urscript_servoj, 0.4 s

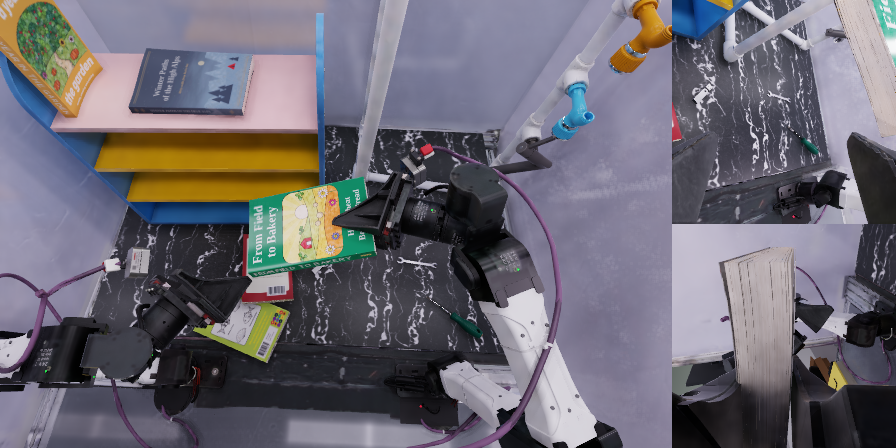R joints 23 67 84 -35 -47 74, 209 -54 422, 32 92 -23, -2 -23 -97, 23. L joints -88 34 58 -49 -57 -73, 131 136 328, 86 -46 -22, -14 -62 77, 95. Camera -28 -41 903, 44 0 -90, 4 -100 2
servoj([0.4062, 1.1696, 1.4615, -0.6127, -0.8121, 1.2861]) # right
rq_move(196) # right
servoj([-1.5309, 0.6000, 1.0160, -0.8466, -0.9999, -1.2792]) # left
rq_move(9) # left

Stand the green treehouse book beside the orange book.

servoj([0.6086, 1.1407, 1.4439, -0.2555, -0.3141, 1.5441]) # right
rq_move(255) # right
servoj([-1.4329, 0.7310, 1.1773, -0.5535, -0.9678, -1.2186]) # left
rq_move(7) # left
